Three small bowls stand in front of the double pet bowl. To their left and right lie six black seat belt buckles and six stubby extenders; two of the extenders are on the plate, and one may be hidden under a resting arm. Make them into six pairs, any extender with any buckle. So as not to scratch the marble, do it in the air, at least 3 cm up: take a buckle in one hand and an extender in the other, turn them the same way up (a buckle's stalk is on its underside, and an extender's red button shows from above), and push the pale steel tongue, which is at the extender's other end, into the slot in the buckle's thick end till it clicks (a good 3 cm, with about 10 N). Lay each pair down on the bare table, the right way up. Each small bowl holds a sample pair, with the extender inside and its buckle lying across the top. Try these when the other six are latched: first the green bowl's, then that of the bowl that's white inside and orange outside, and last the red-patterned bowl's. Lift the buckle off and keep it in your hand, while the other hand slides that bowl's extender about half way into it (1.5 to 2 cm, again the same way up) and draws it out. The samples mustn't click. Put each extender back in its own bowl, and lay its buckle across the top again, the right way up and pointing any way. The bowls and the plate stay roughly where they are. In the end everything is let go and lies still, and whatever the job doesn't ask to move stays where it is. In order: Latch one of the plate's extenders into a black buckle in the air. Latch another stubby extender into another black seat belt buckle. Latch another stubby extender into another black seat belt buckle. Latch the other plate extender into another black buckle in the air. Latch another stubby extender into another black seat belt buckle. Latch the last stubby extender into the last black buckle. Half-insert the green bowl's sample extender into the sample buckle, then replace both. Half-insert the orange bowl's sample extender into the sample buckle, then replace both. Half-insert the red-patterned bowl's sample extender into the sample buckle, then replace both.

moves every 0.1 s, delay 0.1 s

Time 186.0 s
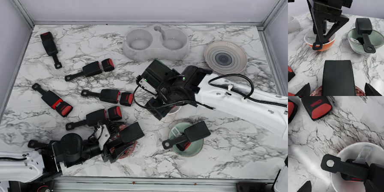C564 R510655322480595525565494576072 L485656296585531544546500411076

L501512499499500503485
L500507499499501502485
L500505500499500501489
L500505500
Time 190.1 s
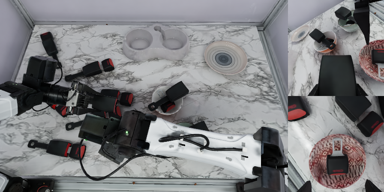C564 R477651288477595522549492587072 L464641316591542498480539410048

R501517504500501497500
R500513502
R501506502
L499502501
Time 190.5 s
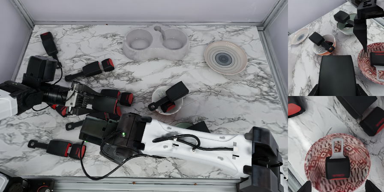C564 R477656289480596521549491587072 L465640315591541497479539410048

R500496501 L499502501
R500496501 L499502501
R500496501 L499502501
R500496500 L499502501
R500496500 L499502500
R500496500 L499502500
R500496500 L499502501
R500496500 L499502500
R500496500 L499502500
R500496500
R500496500
R500496500
R500496500
R500496500
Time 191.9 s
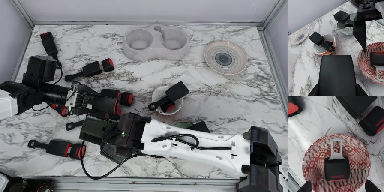C564 R477656289480596521549491586072 L464640315591541497479539410048

R500497499
R500497499
R500497499
R500497500
R496499502498498504500
R493501503496496508500
R490510504495495511500
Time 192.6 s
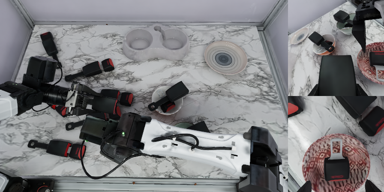C564 R477656289479595521550492586072 L464641315591541497479539410048

R489519503495494512500
R490532501497496507500
R493542498498497502500
R494537497498498500500
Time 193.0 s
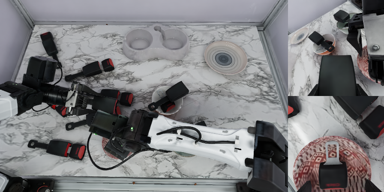C564 R478661292473595518550497587072 L464641315591541497480538410048

R497535496498498498500
R498529496498498497491
R499526494498498497491
R500526495498498496494
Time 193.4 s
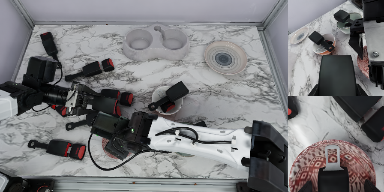C564 R477663292471594519550498587067 L464641315591541497480538410048

R500526495498498496500
R500526496498499496500
R501526496498499496500
R501526496498499496500
R501524496498499497500
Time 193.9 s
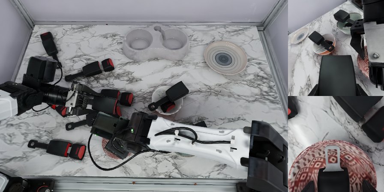C564 R477664292472594519550498587064 L464641315591541497480538410048

R501517496498499498500
R500507497
R498499498499499501460
R500499498499499500460
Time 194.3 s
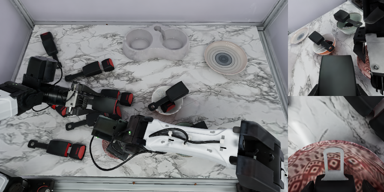C564 R477669291474595517549498587051 L464641315591541497480538410048

R501499499500499499460
R501499499500499499460
R501499499500499499460
R501478499500499501490
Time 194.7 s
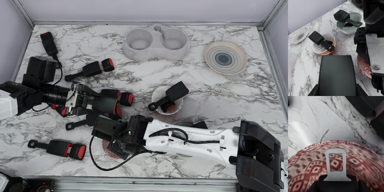C564 R477669291474595516549498587052 L464641315591541497480538410048

R502458499501500502490
R507447502502500499490
R510437506504499498490
R514430518511495498490
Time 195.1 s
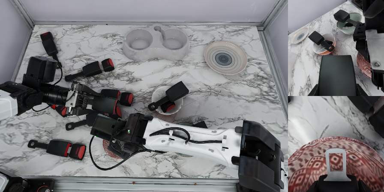C564 R478666291477596515549498587052 L464641315591541497480538410048

R519429530518490498490
R538442544525483489490
R551453555530477483490
R545458558528480483490
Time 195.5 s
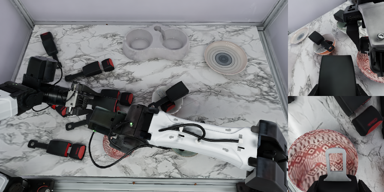C564 R483655295482596523537484592052 L464641315591541497480538410048

R537464554524485483490
R515470537516492492490
R500474522510497499490
R494480512506499503490
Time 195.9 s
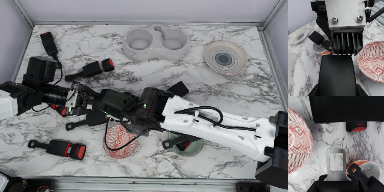C564 R493649309491592538520464591052 L464641315591541497480538410048

R495485508504500503490
R498488508504501502490
R498488507504501502490
R498488507504501502490
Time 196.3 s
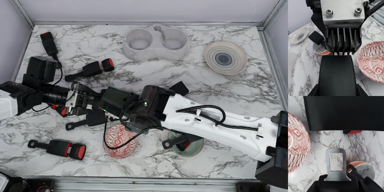C564 R493648309490592539519464591052 L464641315591541497480538410048

R498488507504501502490
R498488507503501502490
R498490506503501502490
R500494504
R501498502
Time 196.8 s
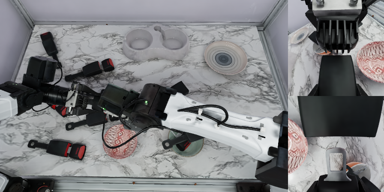C564 R491645311489590541520461590052 L464641315591541497480538410048

hold
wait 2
R495500498498502504490 L503500498498501500490
R489500496496504508490 L505500495497501500490
R492500497497503506490 L504500496
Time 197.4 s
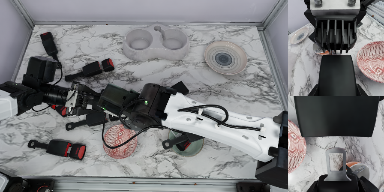C564 R492645311489590542521461590052 L464641315591541497480538410048

R494500498497502504490 L502500498499501500490
R496500498498501503490
R496500498498501503490
R495500497498501503490 L501500498
R496500498498501503490 L502500498
R496501498498501503490
R496500498498501503490
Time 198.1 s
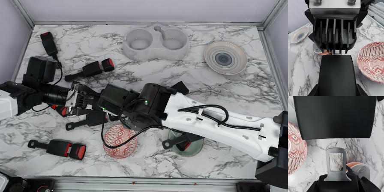C564 R491645311488590541522462590052 L464641315591541497480537409048

R496500498498501502490
R496500499
R497500500
hold
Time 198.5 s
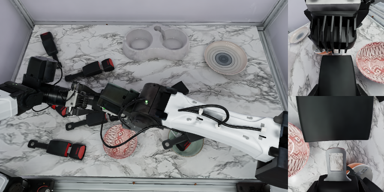C564 R490644310486591540524464590052 L464641315591541497480537409048

R500503500
R501504500
R501503500
R501502500
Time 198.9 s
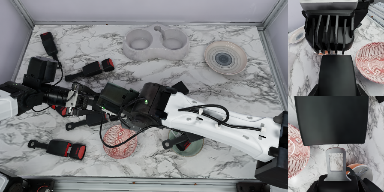C564 R490644310486591540524464590052 L464641315591541496479537409048

hold
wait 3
R498500499499499501490 L501500499499500500490
R495500497498499502490 L502500497498500500490
R492500496497499504490 L504500496497501500490
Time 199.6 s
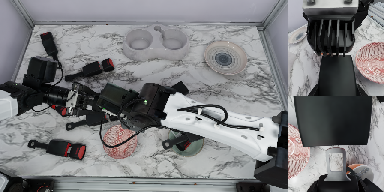C564 R490645310486591539524465590052 L465641314591541496479537409048

R490499495497498505490 L505500495496501500490
R489499496497498506490 L505500494495500500490
R488499496497498506490 L505500494494500500490
R491499498498499505490 L504500496495500500490
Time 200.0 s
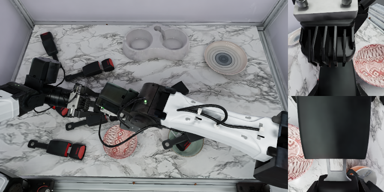C564 R488645309483592537524468592052 L466641313591541494477536410048

R494499498499499503490 L502500497496499500490
R496499499 L501500499497499500490
R496499500 L501500499497499500490
R496499500 L500500500497499500490
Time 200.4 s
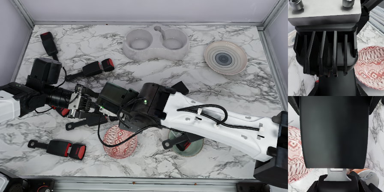C564 R487645309482592535524469592052 L467641312591541493477535409048

R496499500 L500500500
R496499500
R497499500
R497499501
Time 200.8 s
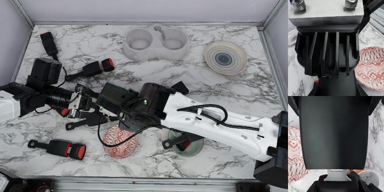C564 R487645309482592535524469592052 L467641312591541493477533408048

R497499500
R497499501
R497499500
R498499501
R498499501
R498499501
hold
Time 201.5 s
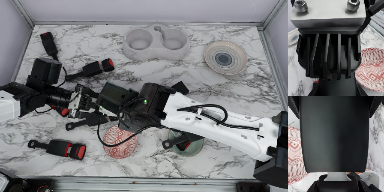C564 R487645309481592535524470592052 L467641312591541492478532408048

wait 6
R504496500500500501490
R508492499500499502490
R511504488497501504490
R514515475494502505490
R496519461484513510490 L489501499501502500490
R478522453475523514490 L478503499502504500490
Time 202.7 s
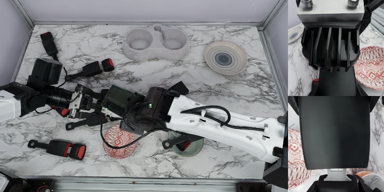C564 R487648308476591535528472592052 L467642312590543492478531408048

R466535448473523512490 L463498502504504499490
R463550446474519509490 L452491507506503497490
R473554453480510504490 L459485512507501496490
R486551466487506500490 L469484509505499495490
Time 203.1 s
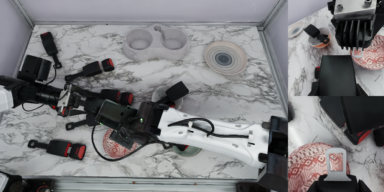C564 R478657296468592522547495588052 L455642316589545496479534409048

R503541484493504496490 L486490499501501496490
R513534494495503494490 L496494493498502496490
R513522500497503494490 L501494492497503496490
R512512502498502494490 L501493494497502496490
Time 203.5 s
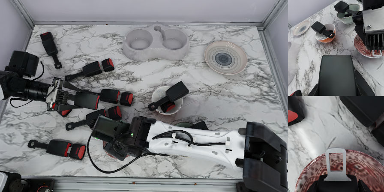C564 R474667290466592517549502587052 L449641319589545499480539410048

R512508501498502494490 L502493495497502496490
R513508500498502494490 L502493495497502496490
R513508499498502493490 L501495495498501496490
R513508499498502493490 L501497496498501497490
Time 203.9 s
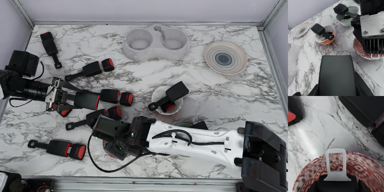C564 R473667291465592517549502587052 L450640318590543498479538410048

R513509499498501493490 L500499498
R513509499498501493490
R513508499498501493514
R512508499498501494512
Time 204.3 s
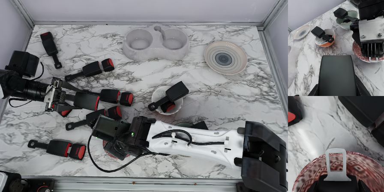C564 R474667291466593517550502587052 L450639317591541496480537409048

R511507498498501494511
R507505498499501496500
R503501499
hold
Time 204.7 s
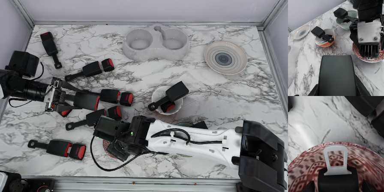C564 R477670291472595515551501586063 L450639317591541496480537409048

R501480499 L504498502500498504490
R505464498 L509494504501496508490
R512456499500500497500 L516495506498492513490
R517449501499501495500 L521496509497488519490
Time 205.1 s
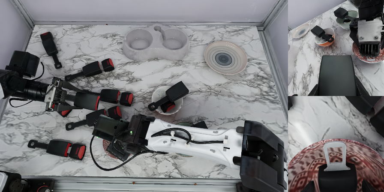C564 R478667290474595515551501586063 L451639317590543496480533408048

R522450511500503497500 L529500510497481520490
R527457520501506500500 L532505512497474521490
R543467533501510500500 L539503515500468514490
R552469541501513500500 L543501517502464507490
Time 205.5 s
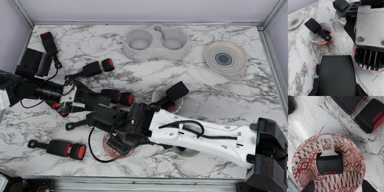C564 R482656295477596515555500583063 L463640314581558501483525405048

R563471546501516500500 L544497518503461497490
R567471547501518500500 L546490519506459488490
R572473543501518500504 L542490515505460481490
R575474540501519500500 L539490511504461476490
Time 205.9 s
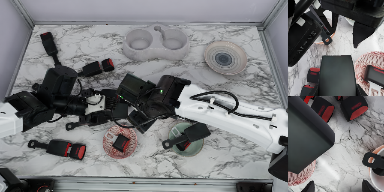C564 R501649312481596519570500571064 L477647309577562517505520402048

R579477533501519500509 L531485506503464470490
R581480529501519500506 L525479502503466466490
R583483522501520500509 L515478496501469465490
R583485517502520500506 L508477492499472464490
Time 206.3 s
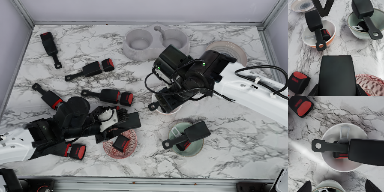C564 R526643323485596523584500554073 L484653301580552530528512405048

R578488510502519501506 L501478492499477468490
R574490506502518501500 L496479493499480472490
R555489506504514502500 L497478500501485479490
R538488508505511503500 L499477504503489484490
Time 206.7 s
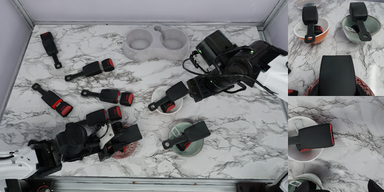C564 R549639328489596527594501534079 L483658292583544534538500407048

R519492505504505502500 L501474510505490487490
R507497500503502501500 L501475512506491488490
R502500498 L500477512506491489490
R502500497 L500477512507491490490
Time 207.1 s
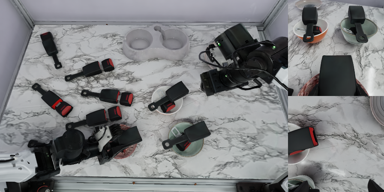C564 R554637330490595530596501529079 L484657292584541534539498408048

R502500497 L499478512507490490490
R502500497 L499479512506490490490
R501499498 L499479512506491491490
R500497500 L500479513506492492490
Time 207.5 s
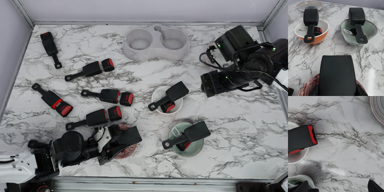C564 R554638329490595530596501529079 L483657292584540537541498409048

R499497501 L501480512506494493490
L501483509505496494490
L502487505503498495490
R499502499 L501491502502499497490
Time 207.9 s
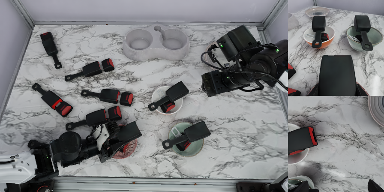C564 R554637329489594532596501529079 L483653295584534543546500411048

L501495501
hold
hold
hold
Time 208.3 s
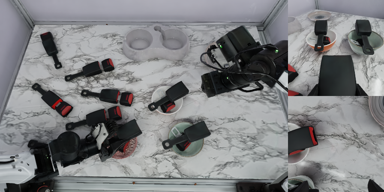C564 R554637329489594532596501529079 L484652295584532544546500411048

hold
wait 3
L500506499
L500510499500500500490
L500512500501500498490
